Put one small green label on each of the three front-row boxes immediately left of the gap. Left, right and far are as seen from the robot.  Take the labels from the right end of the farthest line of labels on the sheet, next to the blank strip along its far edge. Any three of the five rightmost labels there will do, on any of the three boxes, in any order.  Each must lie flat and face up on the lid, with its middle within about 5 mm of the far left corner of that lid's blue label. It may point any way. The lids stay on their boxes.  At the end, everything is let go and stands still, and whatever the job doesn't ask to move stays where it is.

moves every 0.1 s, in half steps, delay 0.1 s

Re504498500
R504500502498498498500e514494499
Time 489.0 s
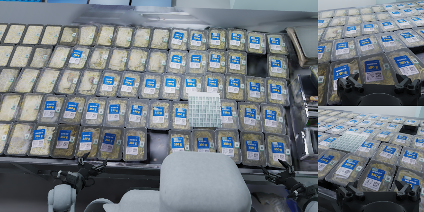C562 R629790332476558578595498531090e587773210 L433791341526558577595501468090e424748197

R510504501498494498500e528488498
R514506503496492496500e544482497
R518508505492490497500e556474496
R523506506492486495500e570464497
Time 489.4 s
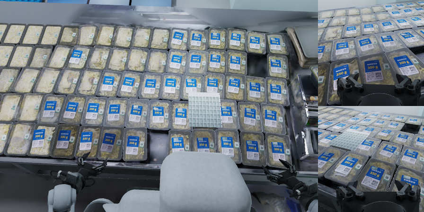C562 R631791332474560576594498534090e593771209 L433791341526558577595501468090e424748197

R529506508489484493500e580456500
R533510508487484493500e588446504
R535508511485482493500e597438509
R539510513483482491500e601428517
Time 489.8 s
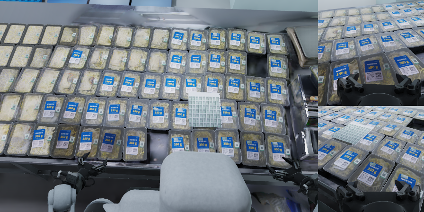C562 R637793334468566568590497544090e608762210 L433791341526558577595501468090e424748197

R541508517481480489500e604418526
R542508519479478490500e605410538
R542506525479478490500e604402551
R542504531479478488500e597396563
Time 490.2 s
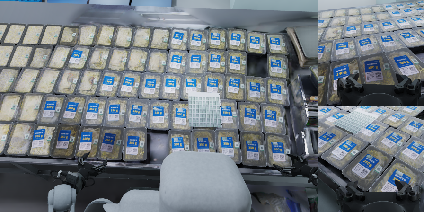C562 R644794337464575555583499556090e628746216 L433791341526558577595501468090e424748197

R543504535477478486500e590390578
R539502541475478486500e581388594
R536500550477478486500e570388609
R532500558477478484500e555390622
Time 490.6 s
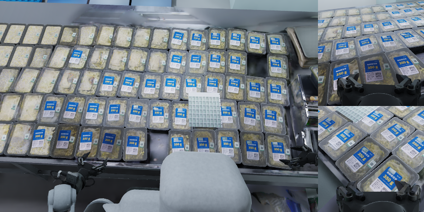C562 R652795344463585537574502568090e644725231 L433791341526558577595501468090e424748197

R527500564477478482500e540394633
R518498575479478482500e525400645
R508500584478478480500e507408654
R495504591480478479500e490420661
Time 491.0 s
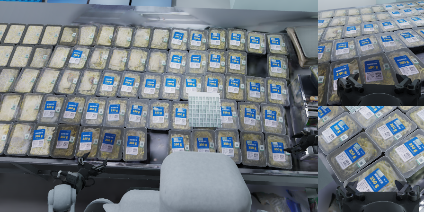C562 R657795357469593519564505577090e652706257 L433791341526558577595501468090e424748197

R485498599484476479500e472430661
R474498606486476479500e456444660
R458506609486476479500e441458659
R442510611489474481500e427470654
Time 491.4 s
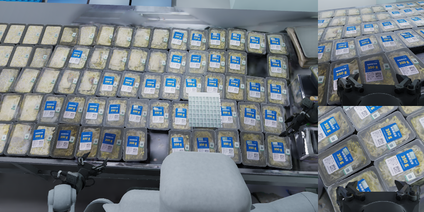C562 R654795376480598506553506585090e646693287 L433791341526558577595501468090e424748197

R428512612493474482500e416480643
R416516610495474484500e407490631
R403518605497474484500e401500622
R393520600497474486500e396508608
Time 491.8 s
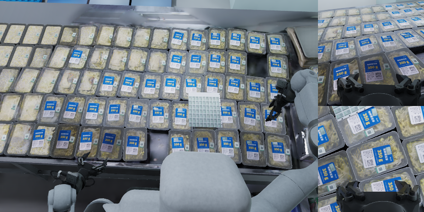C562 R640797397490599499539505592090e630689313 L433791341526558577595501468090e424748197

R382520593499474488500e395516596
R378522585499474490500e396520582
R375524575502476494500e399522570
R378524563502478494500e406522557
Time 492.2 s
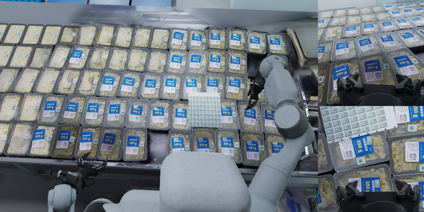C562 R618801415497600498523503597090e611692331 L433791341526558577595501468090e424748197

R388522552502478494500e415522544
R393518544502482498500e422522536
R406516535502484498500e436518527
R426514526502488498500e449514518
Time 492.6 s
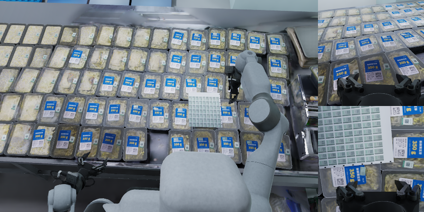C562 R597804425499600499510501599090e595696340 L433791341526558577595501468090e424748197

R443510516502490500500e463510513
R467506510502494500500e478504508
R486502505e490504503
R496502502
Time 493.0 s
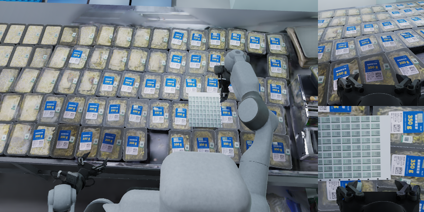C562 R587806428500600500505500600090e589698342 L433791341526558577595501468090e424748197

hold
hold
hold
hold
R498508502500500500460
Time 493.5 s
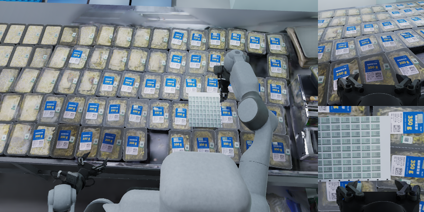C562 R587806428500600500505500600090e589698342 L433791341526558577595501468090e424748197

R496514502500500500460
R494524500500498500460
R492528503500498500472
R494530502498500500484
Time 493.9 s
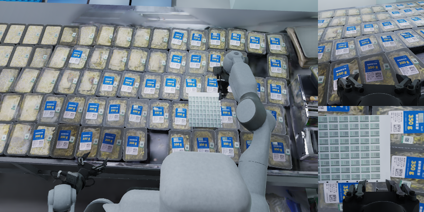C562 R587809429500600500504500600044e587701342 L433791341526558577595501468090e424748197

R494530502498500500493
R494524500
R494518496
R496512498
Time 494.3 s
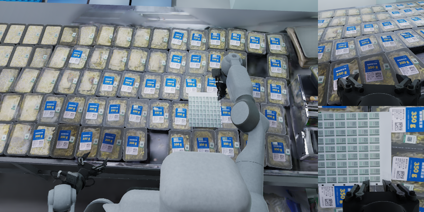C562 R586814429501600500504500600033e585706343 L433791341526558577595501468090e424748197

R496510500
R496506500
R496504500
R496502500500500502483
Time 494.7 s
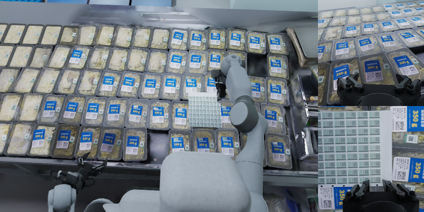C562 R586816429501600500504500600033e584708343 L433791341526558577595501468090e424748197

R496502498500500502483
R496502498500500500488
R498500498500500500494
R498500498500498500494
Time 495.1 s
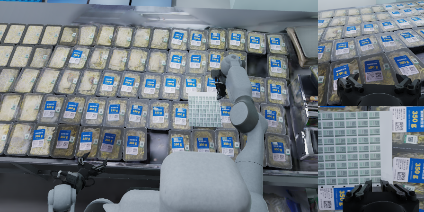C562 R586816429500600500504500600022e584708343 L433791341526558577595501468090e424748197

R500500498500500500494
R502498500500500500504
R502496500
R504492500
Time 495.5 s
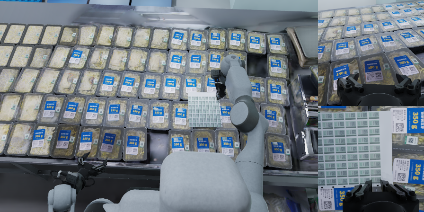C562 R586816429500600500504500600022e584707343 L433791341526558577595501468090e424748197

R504490502
R504488502
R504486502
R504484502
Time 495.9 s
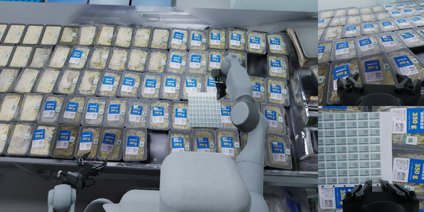C562 R586814429500600500504500600022e585706343 L433791341526558577595501468090e424748197

R504482502
R502482502
R502480502
R504482500
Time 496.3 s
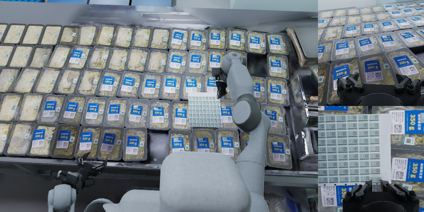C562 R586811429500600500504500600022e585704343 L433791341526558577595501468090e424748197

R504482500
R504488502
R502494502
hold
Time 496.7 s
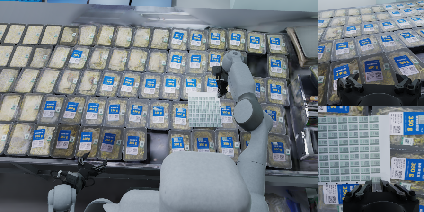C562 R586809429500600500504500600022e586702343 L433791341526558577595501468090e424748197

hold
R502498502
R502498502
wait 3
R496498494 L502500502500504502460
R491496489500498500500 L506500504498510506460
R480494477500494500500 L513502507497520512460
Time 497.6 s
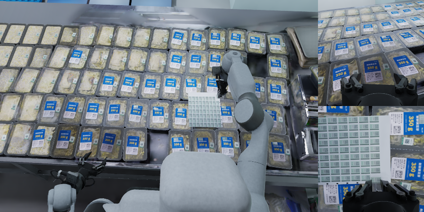C562 R585809429500600500504500600022e587700342 L434791341526559576594502466070e422747198

R476494468500492500500 L517504511497526514466e414464532
R462490453500488502500 L521506514497536520477e391450550
R456488445500488500500 L527510512494544525489
R451488439498486500500 L529508514494546527500
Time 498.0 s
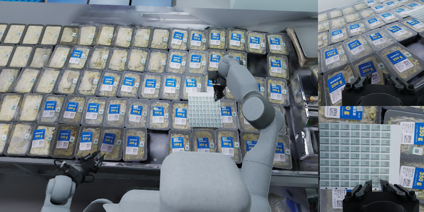C562 R579808422500600500498500600022e592691340 L438792344535564568583512446027e405741206

R447490440498486502500 L527508516494544527500
R450490442500486502500 L527508518496544526500
R452490441500486500500 L527508518496546526500e414436609
R450492442500486500500 L527510518494546527500e421428620
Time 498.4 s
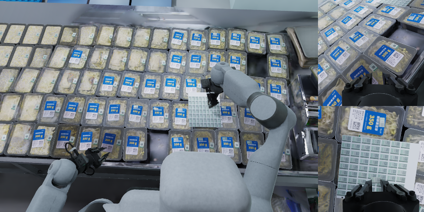C562 R569806410500600500488500599022e595681337 L444793347541574553558524422026e386732225

R448494442500486502500e515474485 L527512516494546527500
R447496440500486502500e515480487 L525512516496546526500
R446498442500486502500 L525514516496544526500
R446500442500486502500 L523516516494544527500
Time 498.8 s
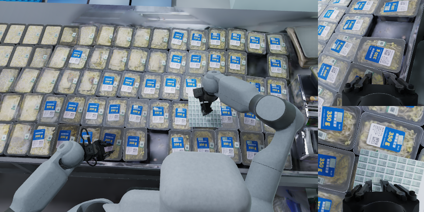C562 R560805398500600500479500598022e597675334 L450795350541583536524529407026e374717251

R446502442500486500500 L525516516494546527500
R445502440498486500500 L523516518494546527500
R444504442500486502500 L523518518494544527500
R444506442500486502500 L521520516496544528500
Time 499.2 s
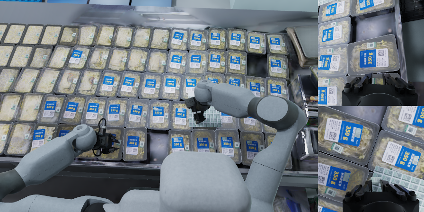C562 R550806387500600500470500596022e597672333 L456798354534592520487526404026e374697281

R445508438498484500500 L523520516496546528500
R446508442500484500500 L525520518494546527500
R444510442500486500500 L524520520494544527500
R443512440500486502500 L524520520496544526500
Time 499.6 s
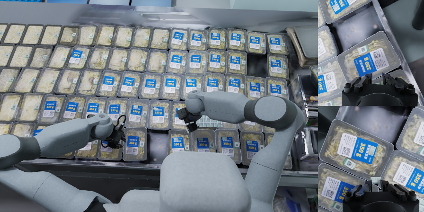C562 R540808376501600500462500592022e594671333 L461802357520598507452517414026e386683307

R443512438500484502500 L526522520496544526500
R454512443498488500500 L521518518496538522500
R461510455498490500500 L517514515497530518500
R472506470500492502500 L509510511499518512500
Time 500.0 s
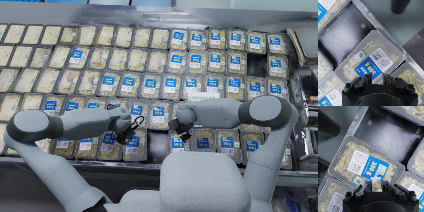C562 R531810365501600500454500589022e591671335 L466806360504600501428504431026e401678324

R480504479 L506506506498512506500
R489502489 L502504504498506502500
R492502495
R494502496
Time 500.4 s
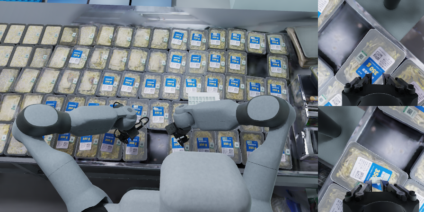C562 R528810362500600501452500587022e590671335 L467807362501600500423500437026e406677328

R496502498
R496500498
R496500498e490496501
R496500498e490496501
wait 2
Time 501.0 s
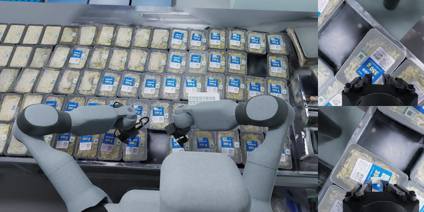C562 R528811362500600500451500587022e589670335 L467807362500600500422500437026e406677329

hold
R500506498
R500512496
R500516494
R500518494
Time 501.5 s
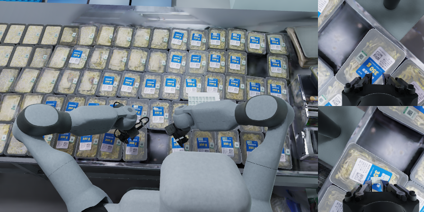C562 R528812362500600501451499587022e589671335 L467807362500600500422500437026e406677329

R500516496
R500514500
R500510502
R502508502
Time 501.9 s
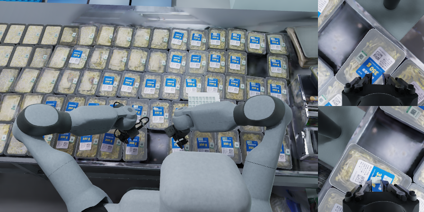C562 R527814361500600500451500587022e588673336 L467807362500600500422500437026e406677329

R502504500
hold
R500502502500500500514
R500502502500500500510
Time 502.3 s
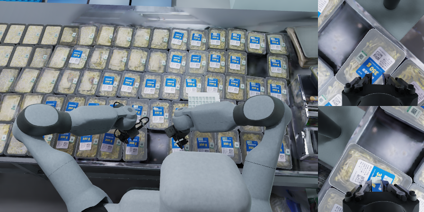C562 R528815361500600500451500587024e588673337 L467807362500600500422500437026e406677329

R500502502500500498507
hold
hold
hold
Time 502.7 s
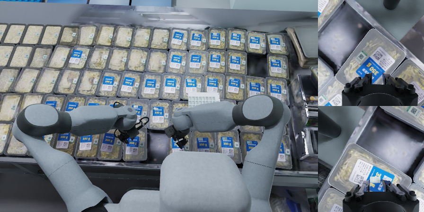C562 R527815361500600500451500587032e587673337 L467807362500600500422500437026e406677329

R500492498
R500486500
R507478510500502502500 L508498499
R513474519500504502500 L516496501
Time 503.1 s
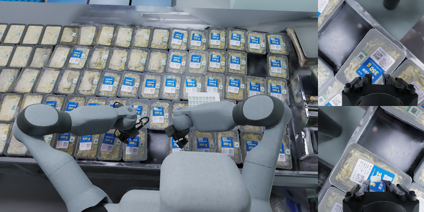C562 R528814361500600500451500587032e588672336 L467807362500600500422500437026e407677329

R531470544500510500500 L536492501502504500500
R545470563500514500500 L550490502
R563472588502520500500 L570490501500506500500
R576478601502522500500 L582490502500508500500
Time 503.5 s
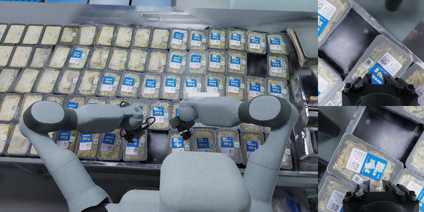C562 R535809370500600499457501590032e591670334 L475805362500600500421500439026e412677333

R582484608502524500500 L589492506500508500500
R582488608502526500500 L587494506500508500500
R582494606502524500500 L587500506500508500500
R582500604502524500500 L587502506500506500500
